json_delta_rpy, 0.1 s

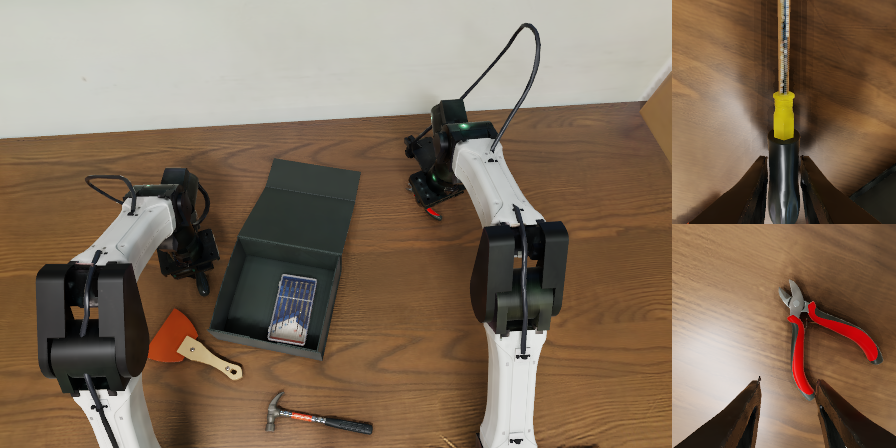R 508 -234 61, 18 7 -98, 36 -93 -1, 36. L 392 231 21, -5 1 -100, 28 -96 -2, 19. Camera 42 -17 870, 46 -3 -89, -7 -100 0

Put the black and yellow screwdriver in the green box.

{"right": {"grip": 0.38}, "left": {"position": {"x": -4.1, "y": -3.8, "z": 21.5}, "rotation": {"roll": 0.4, "pitch": 0.2, "yaw": -3.1}, "grip": 0.05}}
